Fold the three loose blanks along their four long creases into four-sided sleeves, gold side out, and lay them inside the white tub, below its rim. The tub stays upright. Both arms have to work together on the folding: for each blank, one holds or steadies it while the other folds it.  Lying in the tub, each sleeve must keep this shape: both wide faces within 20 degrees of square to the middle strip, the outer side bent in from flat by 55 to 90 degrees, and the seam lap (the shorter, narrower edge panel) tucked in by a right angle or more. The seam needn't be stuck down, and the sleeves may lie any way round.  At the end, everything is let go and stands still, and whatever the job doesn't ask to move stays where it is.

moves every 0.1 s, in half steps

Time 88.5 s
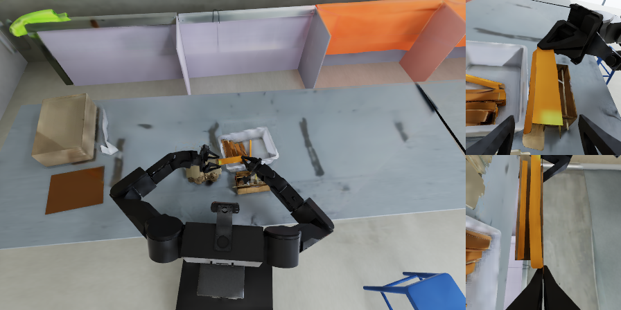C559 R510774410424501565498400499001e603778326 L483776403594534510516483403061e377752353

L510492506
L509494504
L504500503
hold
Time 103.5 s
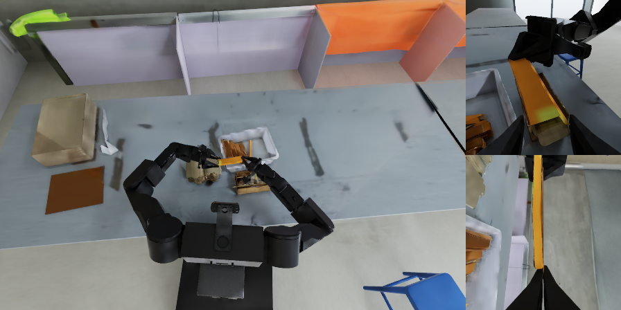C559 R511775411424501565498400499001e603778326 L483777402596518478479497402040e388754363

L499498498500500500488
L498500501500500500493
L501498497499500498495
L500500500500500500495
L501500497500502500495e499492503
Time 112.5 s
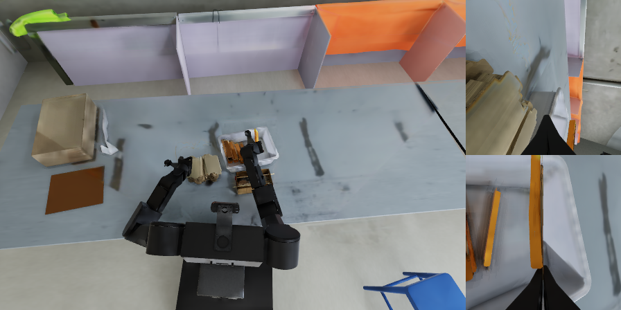C559 R536800440540572557586450504001e552792346 L441798422525543587513410541000e384788320

R501512511496506500500e479498507 L500520537474482485500e590558526
Re487502498 L499512532484486488500
L497512524492492493500
R496502500 L492512514495496498500
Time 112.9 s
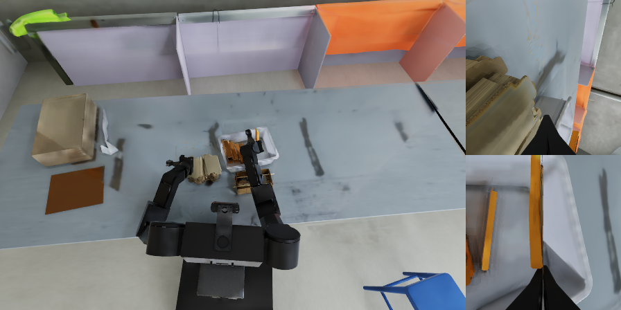C559 R537800441541573555586450502001e550792347 L442802425522551583506414551000e394795323

L498508505e541526496
L503502501e549534489
L513498495501496490500
L512506484
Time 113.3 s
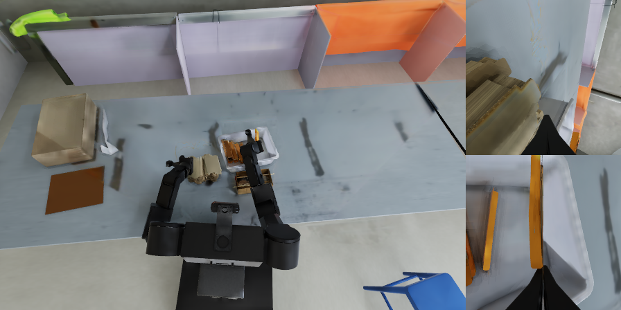C559 R537800441540573555587450502001e550792347 L442804424522552583505415552000e400799321

L504506486
L502500487e541526482
L501498490e549528485
L515496494501498490500
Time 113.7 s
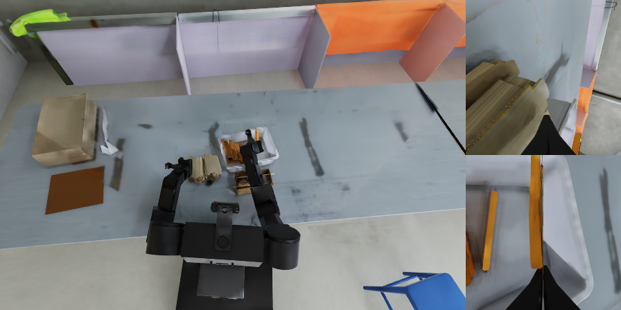C559 R537800441541573555587450502001e550792347 L441805422521552583505415552000e404802318

L511498499
hold
hold
hold
R499526498490500507500 L501508497501498502500
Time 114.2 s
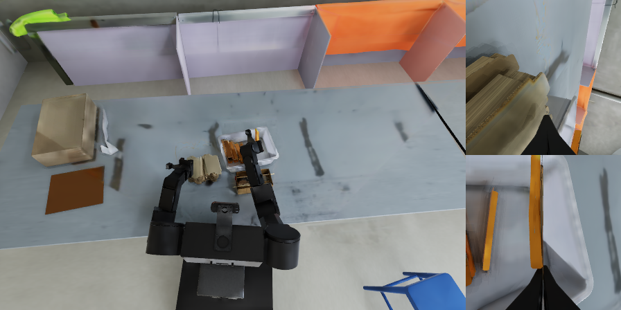C559 R537801441540573555587450503001e550792347 L441805422522551583505415552000e405802317

R497550499482500512500 L501516493499496503500
R497564499477500517500 L503522485
R498558501481500515500 L505514484e521514480
R498536505488500511500 L506508481e522514477
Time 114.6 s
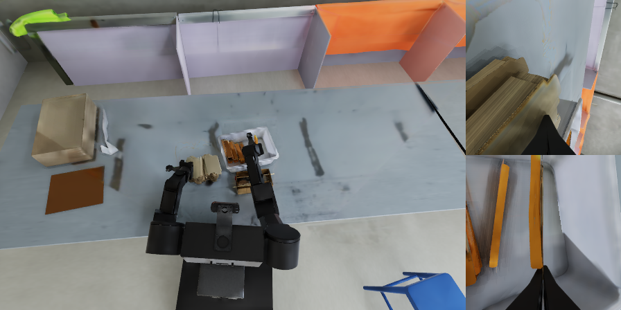C559 R537813440534583544591459509001e549792347 L441807419519552583506415552000e406804314

R498526505490500507500 L510506476
R497518506494500506500 L505508472
R496514505497500506500 L503508471
R496506505 L504510470
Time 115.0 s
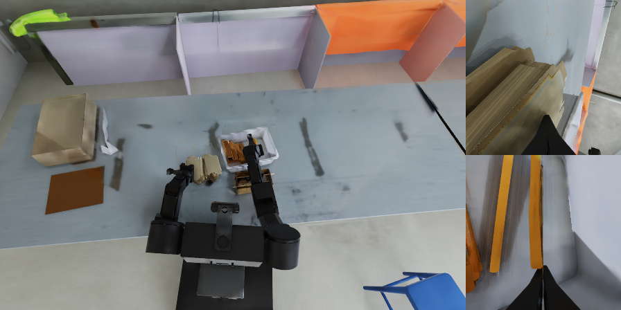C559 R537817441532586541592461510001e548792348 L442808415520551583505414551000e408805310

R497498504 L506510469
R496494505499500503517 L505498472
R496494505499500503517 L504486477
R497492506501500502514e511492508 L507474471511500499514
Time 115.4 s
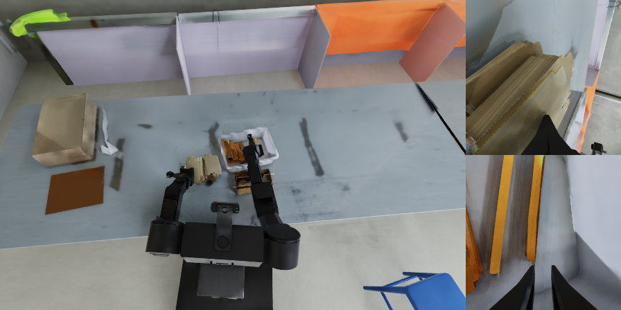C559 R536818441530586540592463510016e548792348 L443806410520551584505414551001e408806305

R497492506e513492507 L511464462524500498506
R501476502506498494500 L517480436530500502506e505506401
R505466493511500492500 L521484429536500503500e503500384
R501450490518500488500 L534492420534504500506
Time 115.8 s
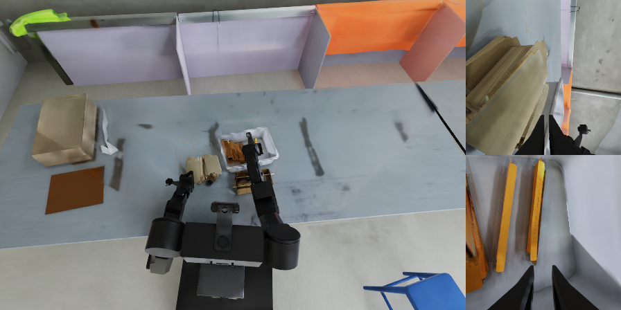C559 R535814441531585543592461510017e549791349 L444800401517532593506405531004e408806290

R495446487520500487500 L529492423535502501505
R495450482521500484505 L523502433523500501518
R496444484524498482505 L523516442509502500516
R495442487524498482508 L518516458504502498529
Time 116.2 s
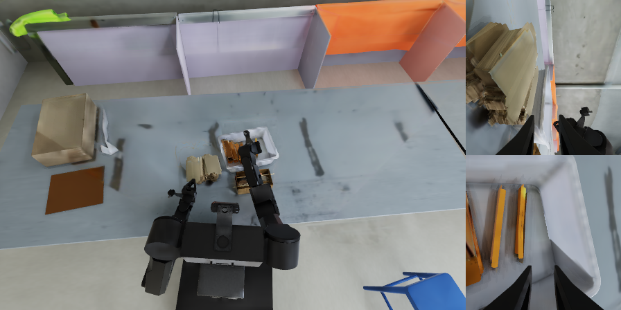C559 R534800440541572556586449502022e549792347 L448800387518513597507401512027e408803271

R498450488521500484505 L511516466499500498521
R498462488516498487500 L509516475499500498512
R500484487510498493500 L510508485
R502490487508500493505e499512485 L504506495
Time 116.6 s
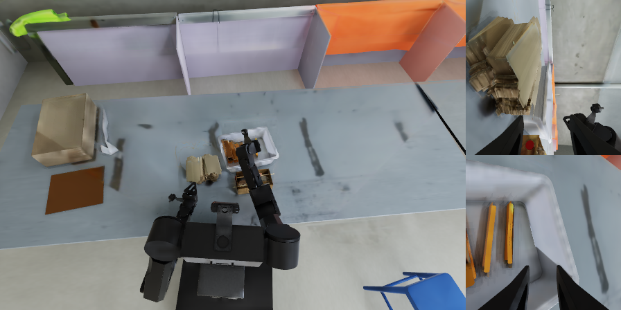C559 R534791440546562563582443496026e550792347 L449801383518513598506401512043e409802266

R502490487507500492505e494512485 L504504500
R493488488507498496500 L503504501
R490486490508500498500 L503504501
R490488490508500498500 L503504501
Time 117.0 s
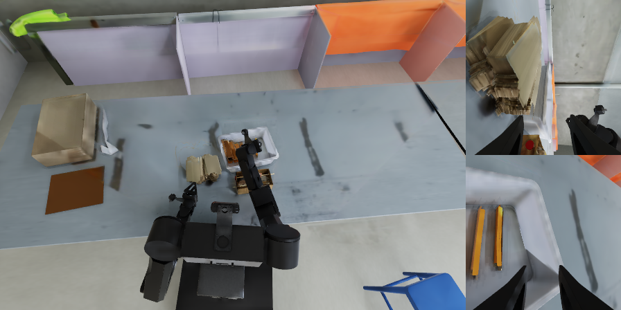C559 R535788439550557566579439493030e550793346 L449801383518513598506401512043e409802266

R488492491506498499500 L503502501
R488492491505498497500
R488492491507498496500
R488498491e488512486
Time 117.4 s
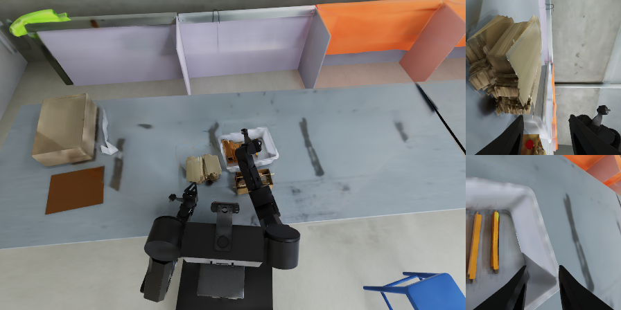C559 R535785439551552568577437490030e550793346 L450801383518513597506401512043e409802266

R490504490e488512486
R487512489
R493508492
R496508493
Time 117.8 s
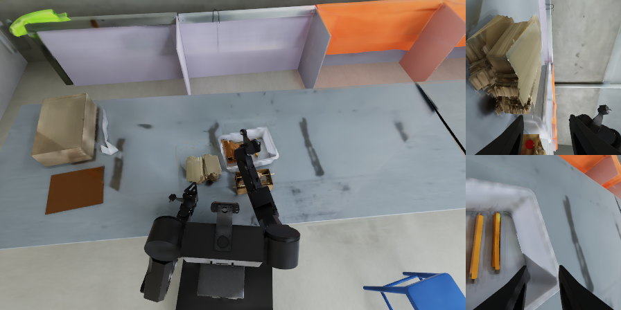C559 R534785439551552569577437490030e548794345 L450801383518513597506401512043e409802266

R496508493
R496506493
R498504496
hold
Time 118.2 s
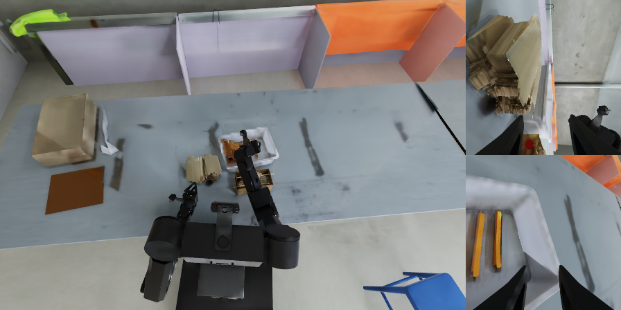C559 R534786438550552569578438491030e549795344 L450801383518513597506401512043e409802266

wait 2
R500496496502482499500 L496518502507502501500
R502494492504466498500 L496532505515506499500
R524490485506464494506 L491560505513508500500
R531488485505464493506 L486570503512508500500
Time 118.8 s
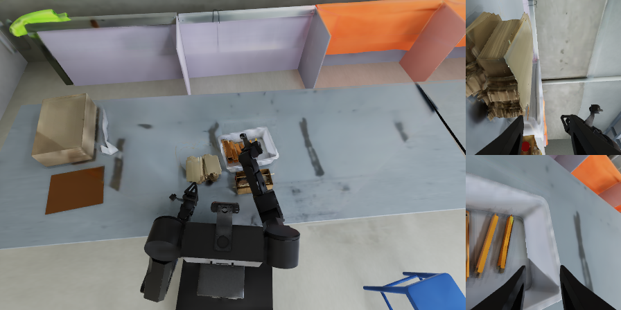C559 R533786437533551579578438508033e557796340 L450804384522498597503400497043e409802266

R517484486505462493506 L490554510502506504500
R516482487506462494500e565498474 L494534522496502505500
R517486486506462494505e567494473 L501496531
R524490485504464495500 L502484538
